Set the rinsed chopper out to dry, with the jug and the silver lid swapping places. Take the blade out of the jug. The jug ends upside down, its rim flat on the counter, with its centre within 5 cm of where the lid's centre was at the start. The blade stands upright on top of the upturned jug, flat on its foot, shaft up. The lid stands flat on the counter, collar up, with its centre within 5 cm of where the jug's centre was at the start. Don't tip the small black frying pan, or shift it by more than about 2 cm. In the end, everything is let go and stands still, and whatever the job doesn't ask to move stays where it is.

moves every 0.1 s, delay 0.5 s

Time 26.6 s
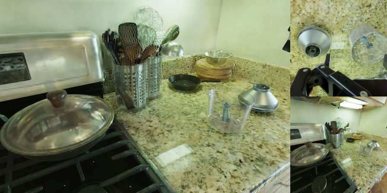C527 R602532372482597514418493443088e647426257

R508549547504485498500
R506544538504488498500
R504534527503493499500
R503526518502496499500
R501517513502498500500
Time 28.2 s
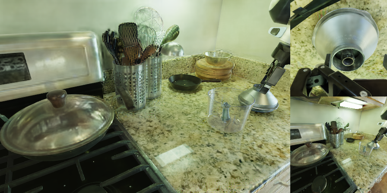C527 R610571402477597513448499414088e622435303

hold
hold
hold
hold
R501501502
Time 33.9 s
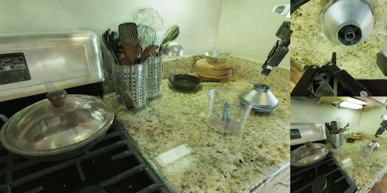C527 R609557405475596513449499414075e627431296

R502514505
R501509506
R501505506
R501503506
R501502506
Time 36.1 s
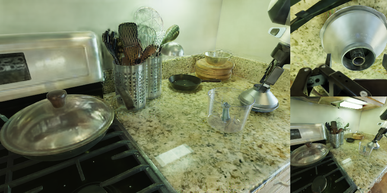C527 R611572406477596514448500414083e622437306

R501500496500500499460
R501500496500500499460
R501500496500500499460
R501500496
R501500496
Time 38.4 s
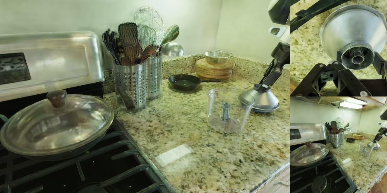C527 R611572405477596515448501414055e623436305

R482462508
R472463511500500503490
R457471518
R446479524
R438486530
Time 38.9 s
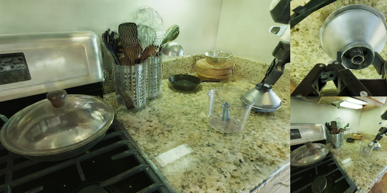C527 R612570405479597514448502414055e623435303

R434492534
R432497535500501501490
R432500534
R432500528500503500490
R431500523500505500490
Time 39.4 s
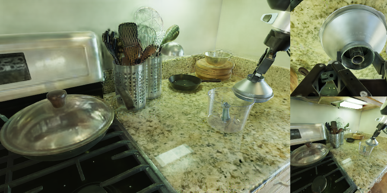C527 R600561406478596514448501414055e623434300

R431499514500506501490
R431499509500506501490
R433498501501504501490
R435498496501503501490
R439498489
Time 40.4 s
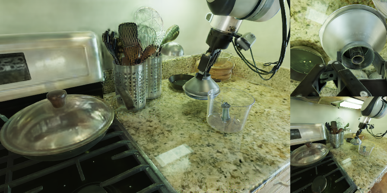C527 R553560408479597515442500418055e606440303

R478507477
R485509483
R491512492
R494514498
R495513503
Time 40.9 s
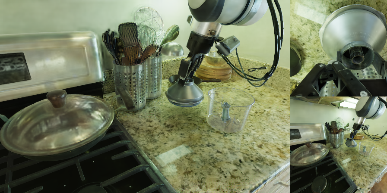C527 R536562397479597515442500419055e602441299

R494513506
R493511507
R492508508
R492505508500501503490
R492503508500501503490
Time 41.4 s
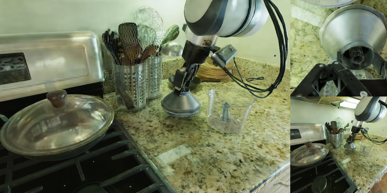C527 R533567390480597516442501419055e600441298

R492501508500501503490
R491499508500501503490
R491499508500501503490
R491499509500501504490
R491499508500501503490
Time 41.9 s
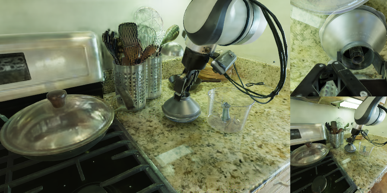C527 R534571389481597516442502419055e598442299

R492499508501501503490
R493499507
R495500506
R497501503
R499501502
hold
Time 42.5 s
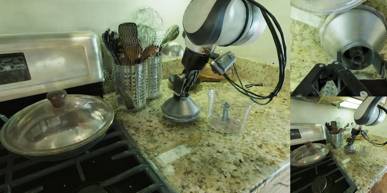C527 R533571390480597516441501419055e598443299

hold
hold
hold
hold
hold
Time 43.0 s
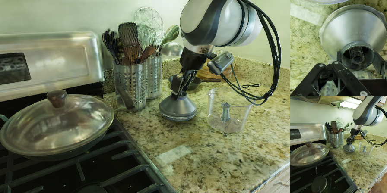C527 R531571391478596517441501420055e597444300

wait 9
R501499499499500500520
R501499499499500500520
R501499499499500500520
R501499499499500500514
hold
R501501498
R501501498
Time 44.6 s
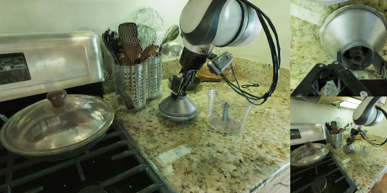C527 R531571391478596517441501419059e597444300

R501501498
R501501498
R501501498
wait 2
R500497500
R500494500
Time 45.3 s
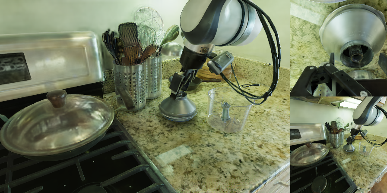C527 R531571391478596517441501419076e598444300

R500485500
R501476500
R511469497500496498500
R521465494499494495500
R540470487498488491494
R555477480497484489494
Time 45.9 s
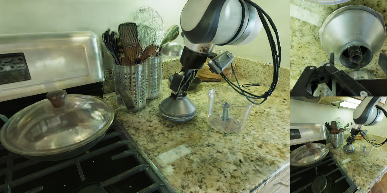C527 R531570391478596516441500419076e598443300

R569486472496480486489
R578491468496478485494
R576496468496478485489
R571499470497479487494
R556503475498483490492
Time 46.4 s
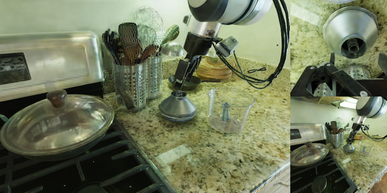C527 R536560390480597512447499415072e604438296

R544506481499487492500
R528507488500492494500
R517508494501495496500
R510505498501497497500
R507503501502498498500
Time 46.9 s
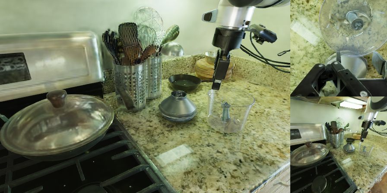C527 R560557380494600501471500404057e615432291

R506501503502499498500
R505501503502500498500
R505501503502500498500
R505501503502500498500
R505501503
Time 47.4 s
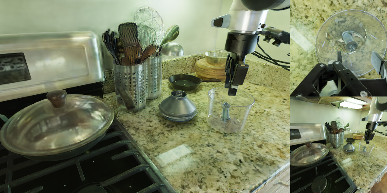C527 R568560375499600498480498402054e619430289

R503500502
hold
hold
R498500500
R498500500
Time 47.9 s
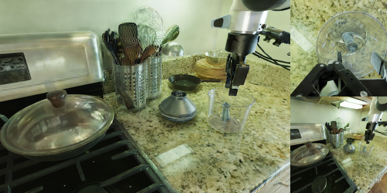C527 R569560376500600499481499402054e619430289

hold
hold
hold
hold
hold
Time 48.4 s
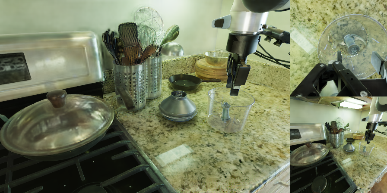C527 R570560376501600500481500402054e619430289

R499502499
R497504499
R495512499500500500493
R494519499500500500493
R495529499
R495537500
R495537501
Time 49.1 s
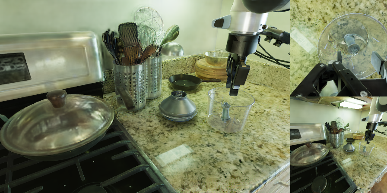C527 R569560376501600500480500402054e619430289

R494535502
R494526503
R494519503
R495512503
R495508503
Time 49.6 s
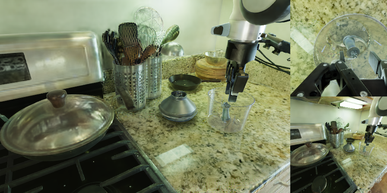C527 R569566375501600502481502402047e617431290

R495507503
R495507503
R495507503
R496506504
R497504505
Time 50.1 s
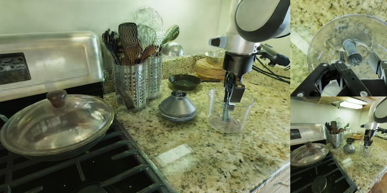C527 R569572375502600502480502402047e613433293

R498502505
R498501504
hold
hold
hold
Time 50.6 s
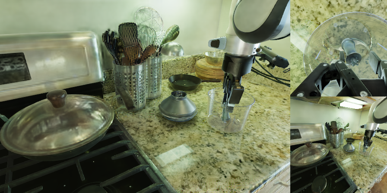C527 R568574374501600501480501402047e612434294

R501499498
R501499498
R501499498
R501499498
R501499498
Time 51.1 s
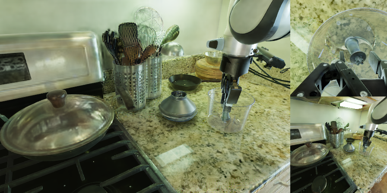C527 R568574376501600500481500402047e611435295

R501499498
R501499498
R501499498
R501499499
R501498499
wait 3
R500498499500500500460
R500498499500500500460
R501499500500500500460
R501500500500500500467
R501500500500500500472
R501500500500500500472
R501500500500500500472
hold
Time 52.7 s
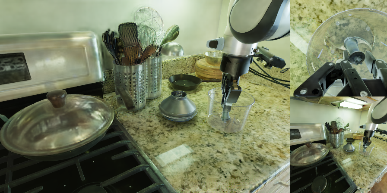C527 R568574376501600500481500402030e611435295

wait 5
R500498500
R500496499
R500486499
R500478499
R500462500
R500450500
R498438500
R496432499
R486440494501501500490
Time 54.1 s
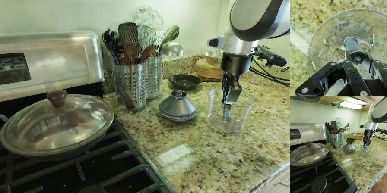C527 R568573375500600500480500402027e613434294

R477450488501502502490
R459471478500501503490
R446488470499501504490
R433501464497501506490
R427509461496502507490
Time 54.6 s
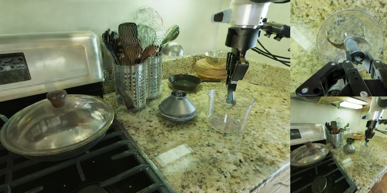C527 R567554375499600499482498402027e621429287

R428516465496503508490
R431523470497503508490
R442537480499503506490
R453548487499503504490
R467560495500503502490
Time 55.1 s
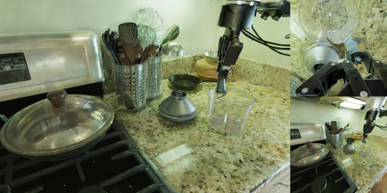C527 R553543364492600496483495402027e625427281

R478567500
R486565503
R490559504
R492546504
R493536504
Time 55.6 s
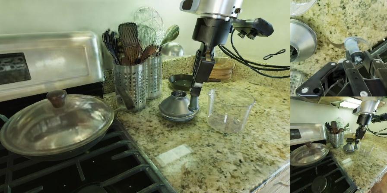C527 R534551352484598492483489402027e617429283

R493527504
R493522504
R493518504
R493516504
R493513504
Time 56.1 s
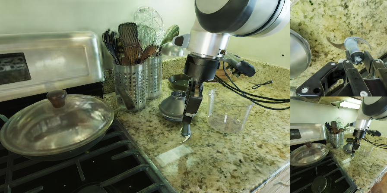C527 R531570351484598491481488402027e607434289

R493512504
R492511504
R492510504
R492510504
R493509504
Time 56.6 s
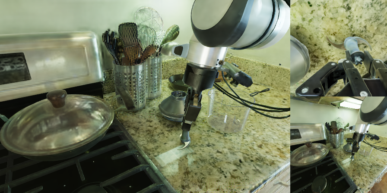C527 R531575352484598492481489402027e604436291

R493509504
R494508504
R495506503
R496503503
R498501502
hold
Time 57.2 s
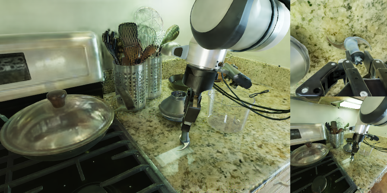C527 R531576352483598492481489402027e603437292

hold
hold
hold
hold
hold
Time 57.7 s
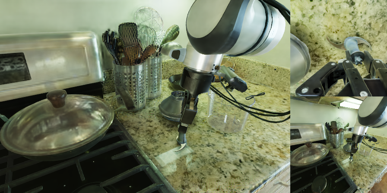C527 R529578353483598493481490402027e602438293

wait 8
R501501499500500500527
R501501499500500500527
R501501499500500500527
R500499499500500501520
R498495500500500501510
R498494501
R498494501
R498494501
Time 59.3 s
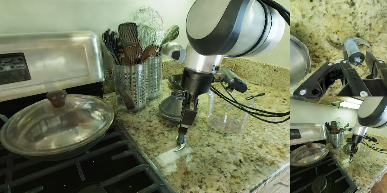C527 R529579353483598493481489402039e601438293

R498494500
R499495500
R500497499
hold
R501497498
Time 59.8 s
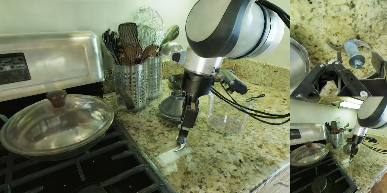C527 R530579353483598492481489402055e601438293

R501495498
R501484498
R502475498
R503462498
R506453499
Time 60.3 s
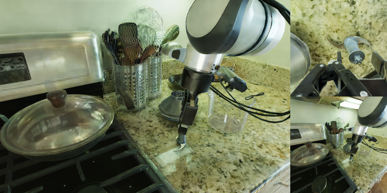C527 R529578353482598493482490402055e602438293

R514453507500500502500
R521456515501500506500
R535468528501498513500
R546480536501496519500
R553490543501494524491
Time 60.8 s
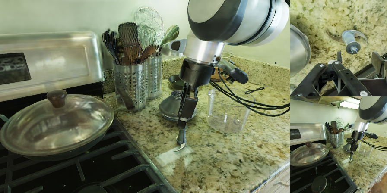C527 R527571353480598492483489402055e605435291

R543497533502495518491
R542499535503494520494
R541498539503493524496
R546497547503492529500
R550501553503492529491
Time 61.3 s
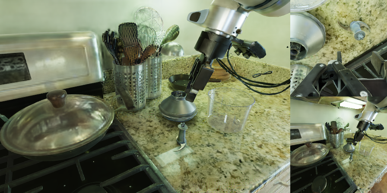C527 R535556362465593493486488402053e616431288

R547505556503493528495
R533511548502494522493
R521517539501494516500
R507520526500495509500
R499520516500496504500
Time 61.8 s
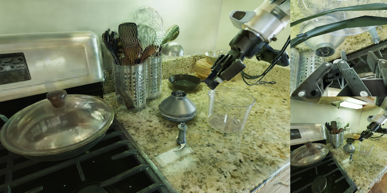C527 R553554377437578493497489401041e622431293

R495515510
R496511506
R497507505
R497507504
R498507503
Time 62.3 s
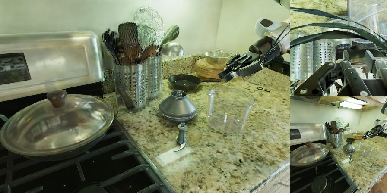C527 R566555390420559492505492400033e625436305

R498508503
R498507502
R499506502
R500504501
hold
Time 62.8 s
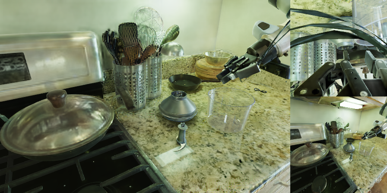C527 R566556392419559491506493400033e624438308

hold
R501498500
R501498499
R501498499
R500499498
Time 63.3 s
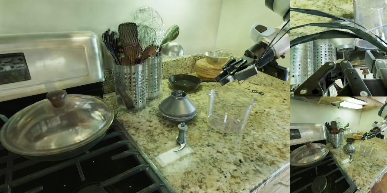C527 R565558392420559490507492401033e623439310

R500499498
R500499498
R500499498
R501499498
R501499498
R501499498
R501499498
R501499498
R501499498
R501499498
R501501499499500502500
R501503499499501504500
R501509500499501508494
R501515502499502512494
R501520504500502513500
R502524506501501512500
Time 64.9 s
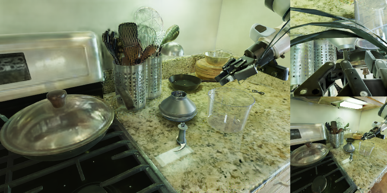C527 R565558393420559490507492401033e622440310

R500521507502501509500
R498516509503500506500
R495510510503500505500
R495505511503500504500
R495504511503500503500
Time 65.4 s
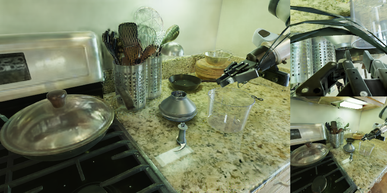C527 R565560391415551489506489401027e623441313

R496504511503500503500
R497505511503500503500
R498505509502500503500
R499505506
R499504503
